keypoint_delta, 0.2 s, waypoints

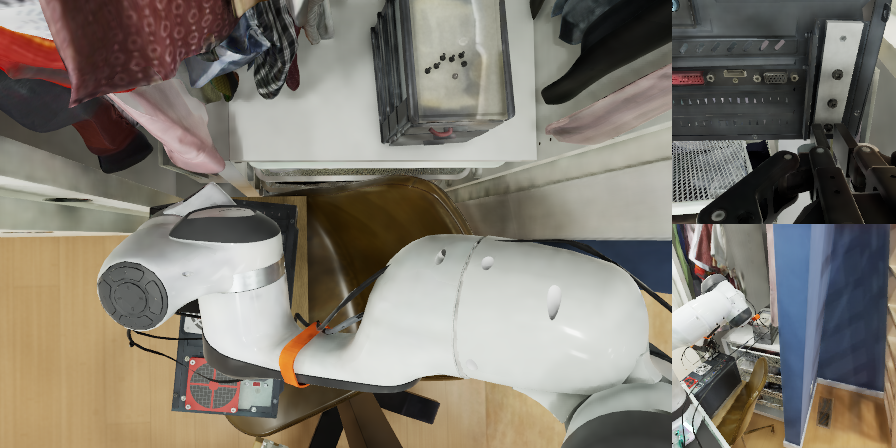R -139 803 42, 3 96 29, -100 1 9, 14. Camera 731, 8 100 2, 100 -8 0

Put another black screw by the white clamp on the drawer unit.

R498498501495499500504499499
